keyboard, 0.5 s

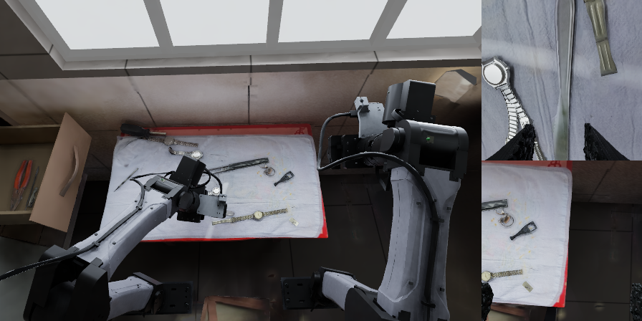R 239 525 281, -3 90 44, 100 1 5, 94. L -133 768 230, 17 97 15, -13 18 -98, 36. Camera 821, -2 89 45, 100 2 0

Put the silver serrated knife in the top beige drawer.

L> d1 f28 w8 k6 e1 j3
